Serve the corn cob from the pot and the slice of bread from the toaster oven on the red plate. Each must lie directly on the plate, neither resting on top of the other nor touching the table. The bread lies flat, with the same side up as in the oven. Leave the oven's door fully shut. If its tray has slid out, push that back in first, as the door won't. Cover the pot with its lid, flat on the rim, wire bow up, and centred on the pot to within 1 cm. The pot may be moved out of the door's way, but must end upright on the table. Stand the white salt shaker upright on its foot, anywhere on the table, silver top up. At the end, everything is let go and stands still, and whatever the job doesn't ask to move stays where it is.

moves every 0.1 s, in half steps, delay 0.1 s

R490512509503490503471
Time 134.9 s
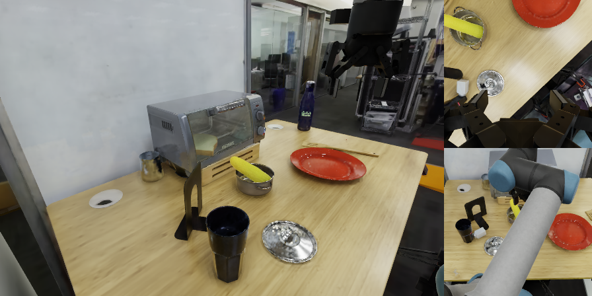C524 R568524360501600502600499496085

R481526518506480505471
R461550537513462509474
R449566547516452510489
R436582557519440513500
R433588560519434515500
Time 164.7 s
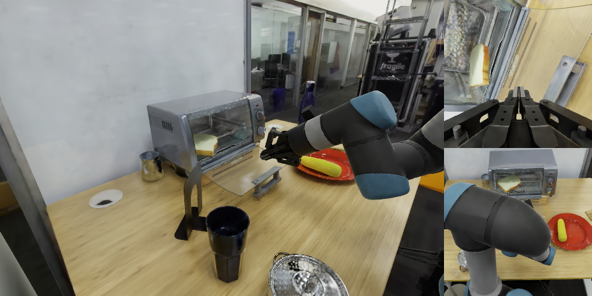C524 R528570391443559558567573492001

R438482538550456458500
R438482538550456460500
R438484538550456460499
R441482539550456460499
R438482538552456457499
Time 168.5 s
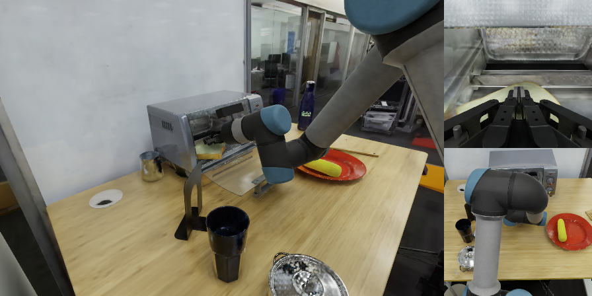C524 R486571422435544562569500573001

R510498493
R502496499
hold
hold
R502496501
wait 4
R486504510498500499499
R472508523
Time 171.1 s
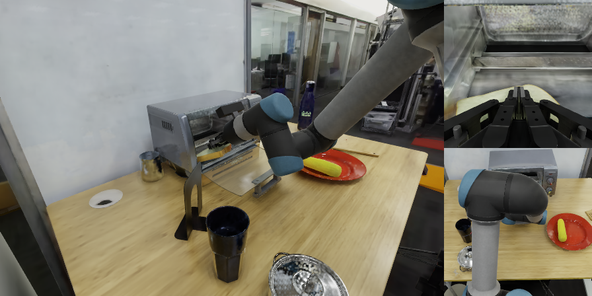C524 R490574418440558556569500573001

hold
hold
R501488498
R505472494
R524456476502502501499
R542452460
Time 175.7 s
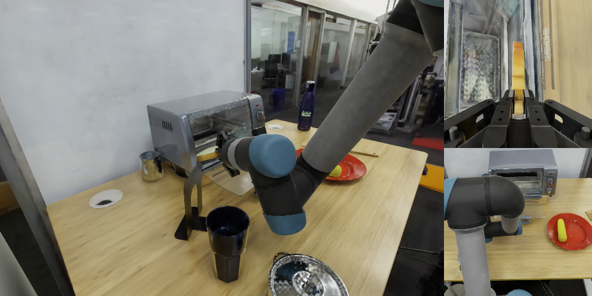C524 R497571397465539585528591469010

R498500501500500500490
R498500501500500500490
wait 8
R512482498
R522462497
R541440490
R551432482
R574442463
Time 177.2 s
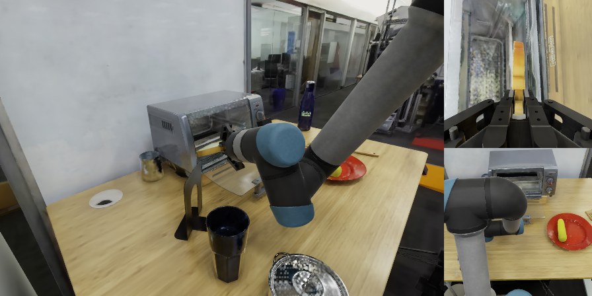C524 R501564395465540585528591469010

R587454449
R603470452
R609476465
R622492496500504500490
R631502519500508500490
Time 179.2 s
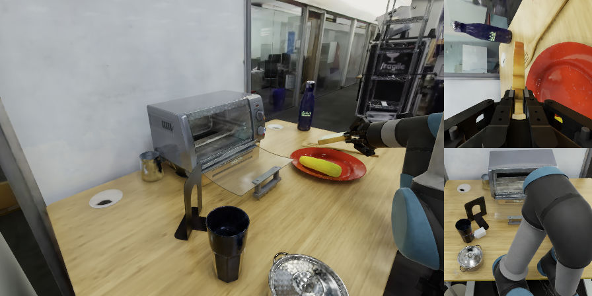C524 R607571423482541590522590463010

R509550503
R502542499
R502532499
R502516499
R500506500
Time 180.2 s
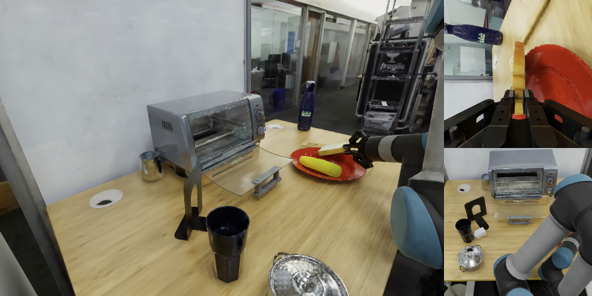C524 R609581423483541590523590463015

R500500500500500500509
R499516498
R501532496
R502530493492500500500
R502516491485500498500
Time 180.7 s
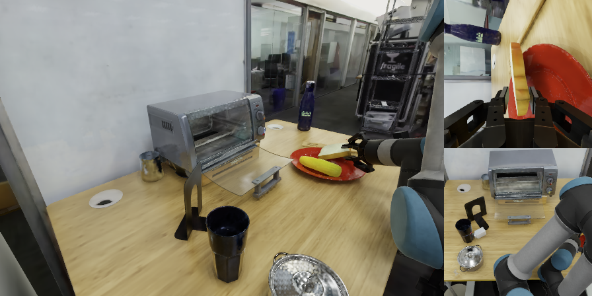C524 R609585423484541590523590463030

R502498487475500495506
R502492480469500493506
R504480472467498493506
R505476467469498493500
R504456472480500496500
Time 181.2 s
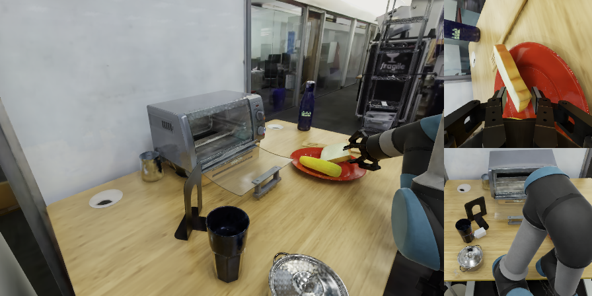C524 R610585418485561578526579444036

R502438479486500496500
R492422488497496497500
R485420492502492493500
R460440493512482486464
R439460491517474480464
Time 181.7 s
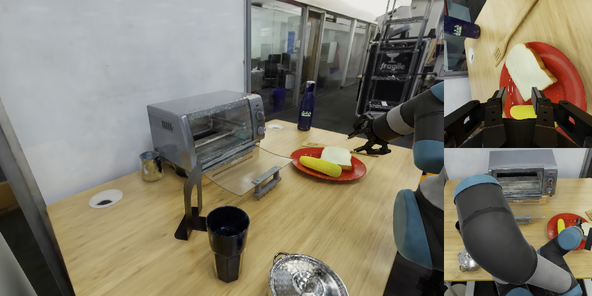C524 R609571414485566573531574440035

R403486492523460472466
R384496489528452467482
R367506488530446462500
R366504486530446460500
R362506487530444460500
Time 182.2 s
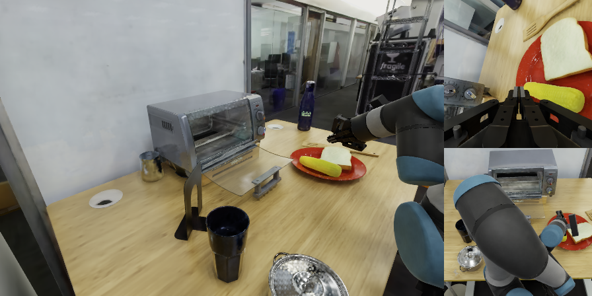C524 R585568412474556579565571471001

R364504487532444459500
R364506487532444461499
R364504487532444461499
R365506489532444459499
R365504489532444459499
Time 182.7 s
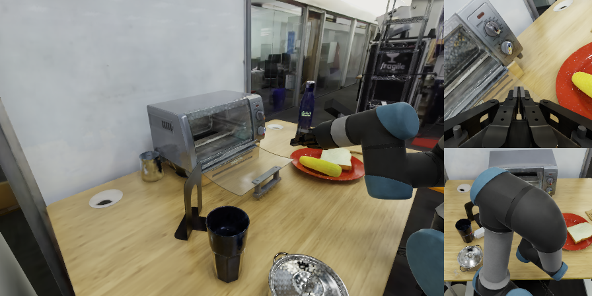C524 R554569410455547576586547521001

R367506488532446459499
R366504486532444461499
R382506490528452467499
R399506491523460472499
R420514503515472479499
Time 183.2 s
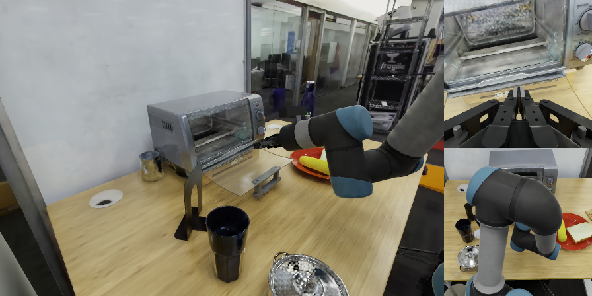C524 R525570407439546565576511564001

R431520515512480484499
R451524525504490493499
R463524524
R482516516
R492508507
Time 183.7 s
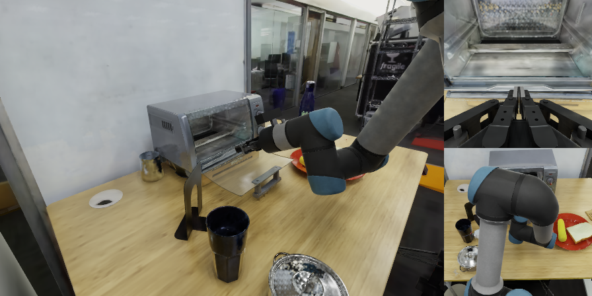C524 R512574411436547561569500572001

hold
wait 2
R485500513
R471502528
R461502537
R461504537
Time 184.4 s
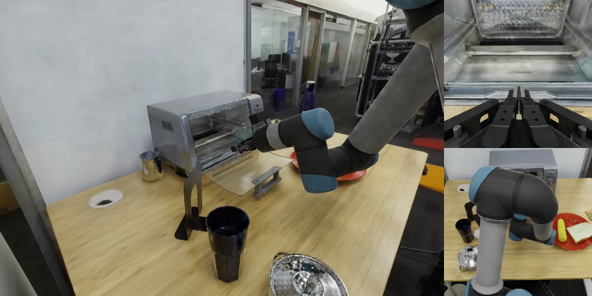C524 R508575414436547561569500573001

R469502528
R477502520
R483502513
R485502513
R490502509
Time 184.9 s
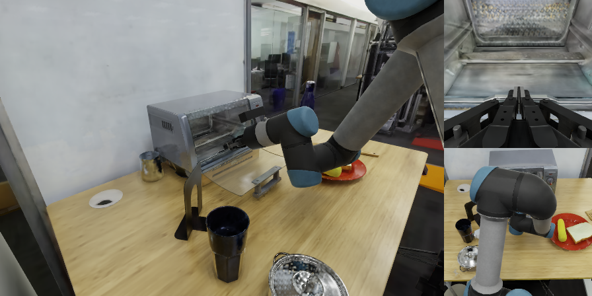C524 R502575420436547561569500573001

R497500503
hold
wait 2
R514492485
R527480473
R561476459
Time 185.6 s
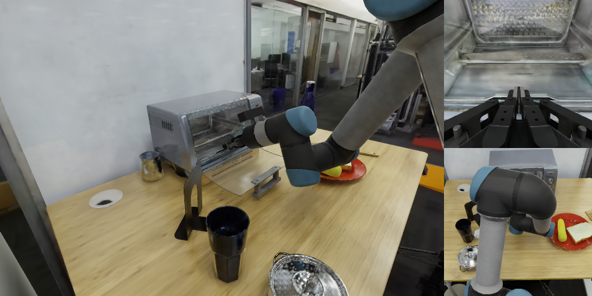C524 R503575419436548560569500573001

R582478454
R613492453499500498499
R628502455
R642510457499500496499
R642510457499500496499
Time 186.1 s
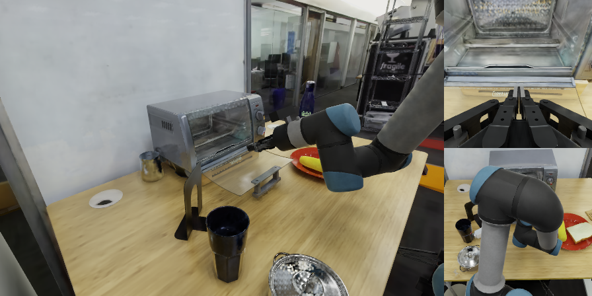C524 R525573409437549560569501573001

R642510457497500497499
R640512458497500497499
R623514463
R606516470499500496499
R564526485
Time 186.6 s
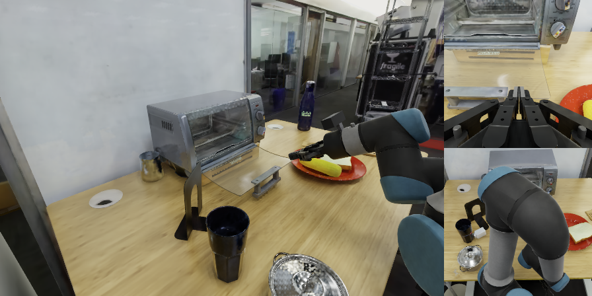C524 R556577400438552558569501573001

R535534498
R496548514
R478554525
R460550535
R457540538
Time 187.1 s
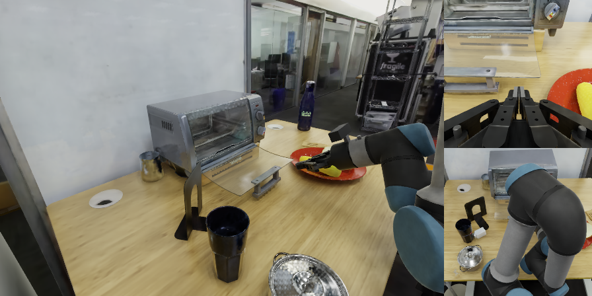C524 R560586402438553558569500573001

R462526534
R469522528
R484512515
R494506506
hold
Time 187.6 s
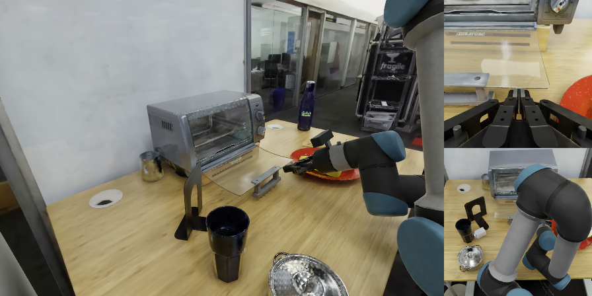C524 R553592408438553558569500573001

hold
R500480500
R499462498
R500438500
R498428501499500498499
R492412509497500497499
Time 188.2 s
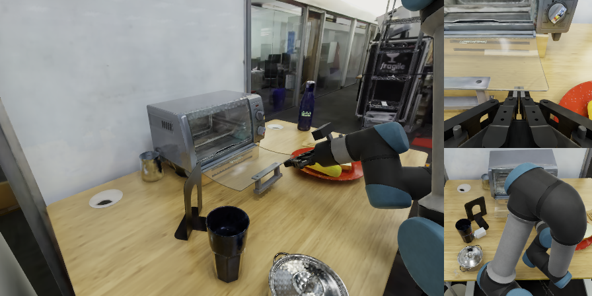C524 R553585408438553558569501572001

R485402513496500495499
R472392525496500493499
R464390532496500493499
R453396546493500492499
R447404552493500492499
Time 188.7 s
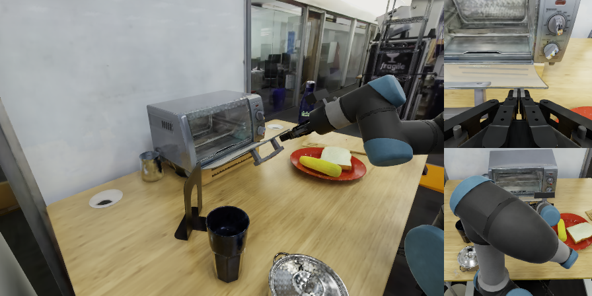C524 R548563413441559555569501572001

R436418559490500488499
R433430562490500488499
R434448560490500488499
R440460556491500490499
R444476550491500490499
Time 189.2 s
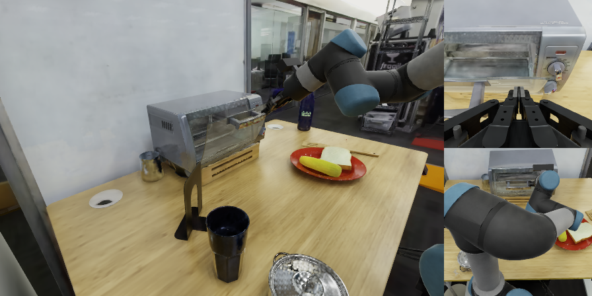C524 R534547427447568551569500572001

R449484547491500490499
R460492539493500492499
R466494531494500494499
R472498525
R473500523497500497499
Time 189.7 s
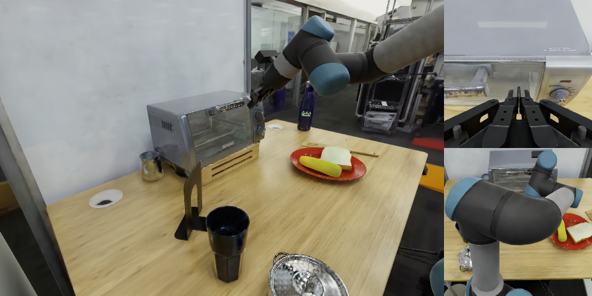C524 R524544436452574546569500572001

R486502515
R494500506
hold
hold
R513488488
R526474475
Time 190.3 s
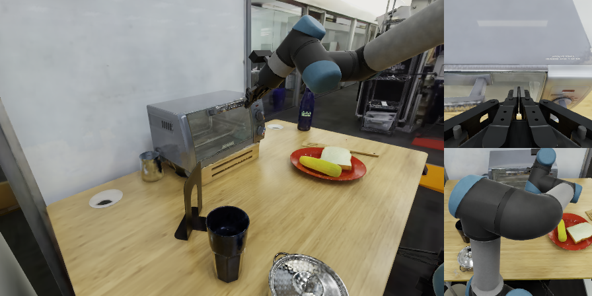C524 R522544438452575546569500572001

R537464455498502499499
R540464446495504497499
R526486427486512496540
R511508417477518494540
R487540395465528490540
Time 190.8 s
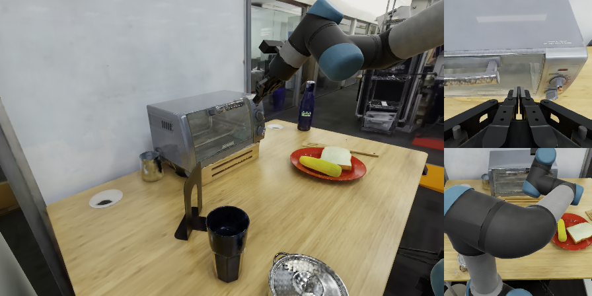C524 R528539427456579543572503569009

R477556382458534486540
R469566369456540484528
R469566369454540485516
R467564370454540485500
R467566370454540485500
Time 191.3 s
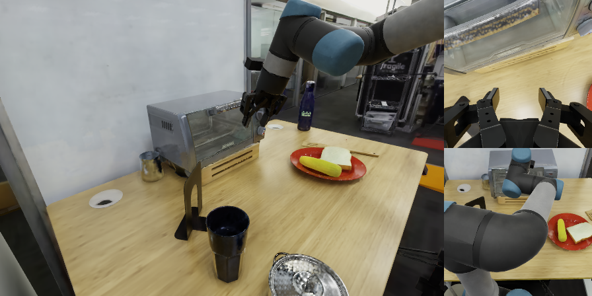C524 R522552399475594523590513543055

R467566372456540484500
R467566372454540485500
R466564373454540485500
R465564371454540487500
R465562379459536487500
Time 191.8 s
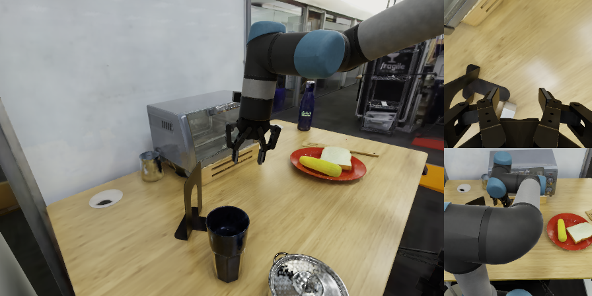C524 R515568369490599492599511507055

R470560386461534487500
R476556407467528489500
R481554422472522492500
R488546453486512496500
R493540471493504498500
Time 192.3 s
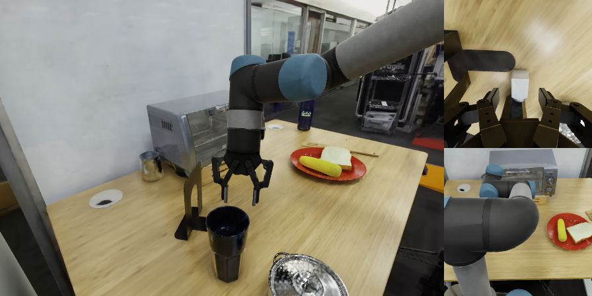C524 R509580347493594468598501482055

R501522489
R502510493
R501502498
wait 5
R500520494
R498538486
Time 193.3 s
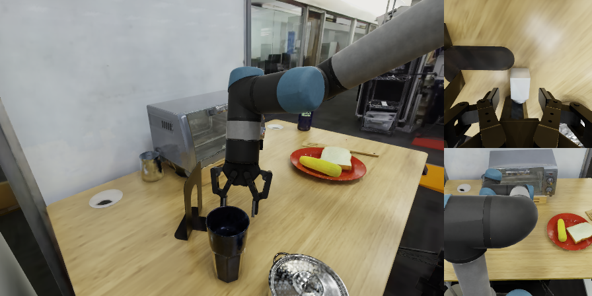C524 R508584345494594466598500481055

R498554480
R498556480
R499550482
R498540486
R498522492500500500460
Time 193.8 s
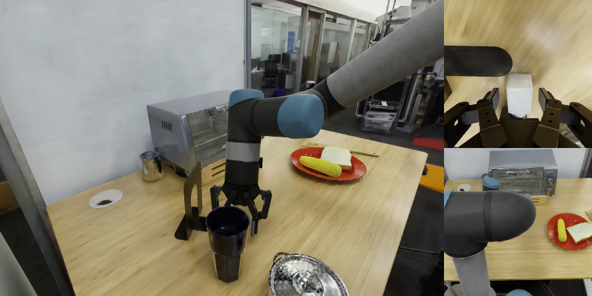C524 R508595341493594466598500481055

R499510496500500500460
R499502498500500500463
R502502499499500498478
R502502499499500498483
R502502499499500498483
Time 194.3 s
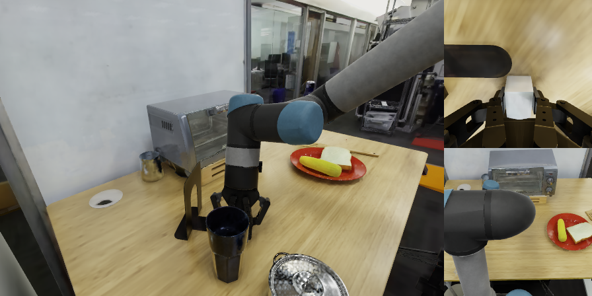C524 R508597340493594466598500481033

R500502500500500500483
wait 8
R505488509
R508476520
R529472533
R548478540
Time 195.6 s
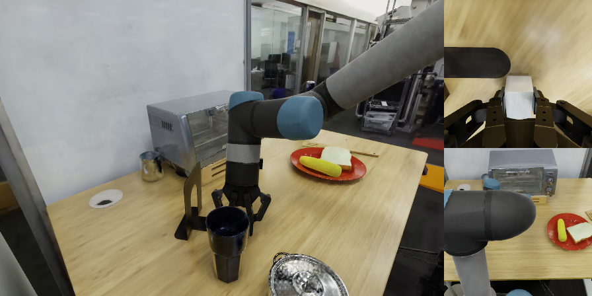C524 R510594343494594466598499482032

R582486550
R605490556
R609494555
R599494550
R567500536
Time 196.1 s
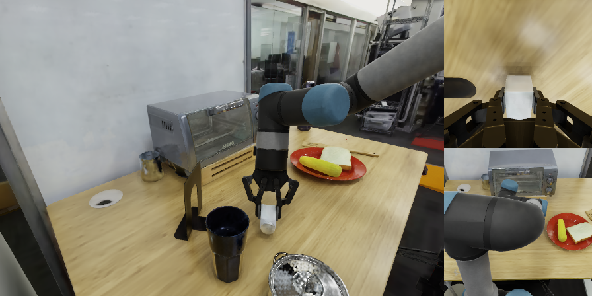C524 R529593353494594466598500482032

R547506525
R518516511
R508522506
R501514502
R501504502
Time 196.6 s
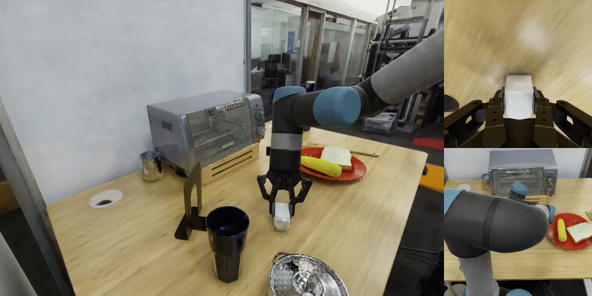C524 R536596357494594466598500482032

hold
hold
R501498502500500500516
R501498502500500500516
R501498502512500498516
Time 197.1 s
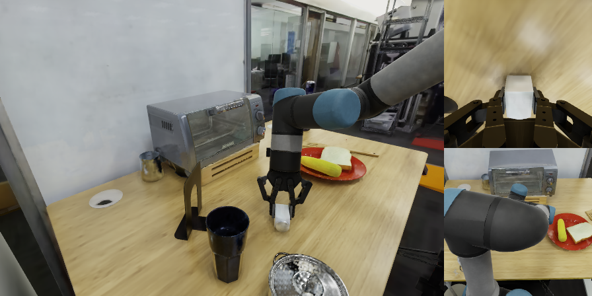C524 R537597357494594466598500482037

R499498502524500497508
R500500500544500493500
R500500500555500490500
R499500498573500486500
R499500498583500483500
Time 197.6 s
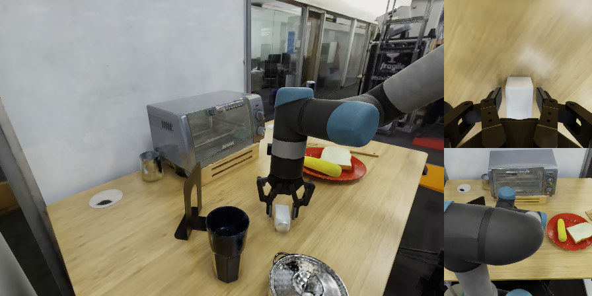C524 R537597357499600494598500482048

R499500496587500484500
R499498496587500484500
R501500496573500486500
R501500496563500487500
R501502498541500492500
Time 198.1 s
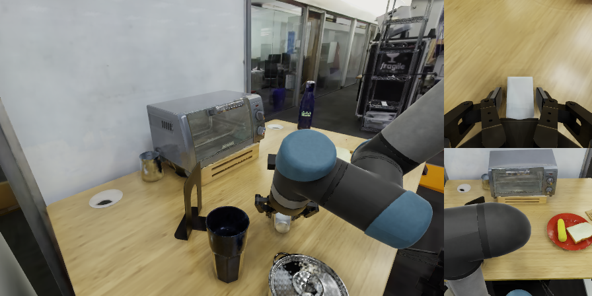C524 R536596357511582556598500482048

R501502498530500495500
R502502499512500498467
R501502498504500499467
R499502498499500498469
R499500498500500500483
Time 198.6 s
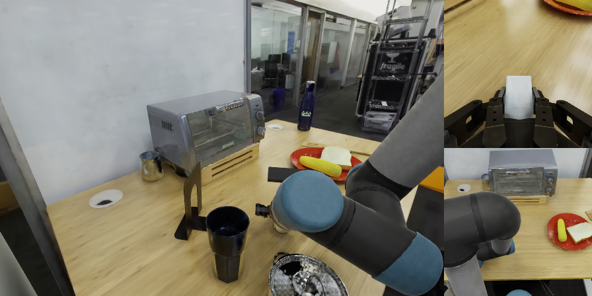C524 R537596357513571569598500482032

R500500500500500500483
R499500498500500500483
hold
hold
hold
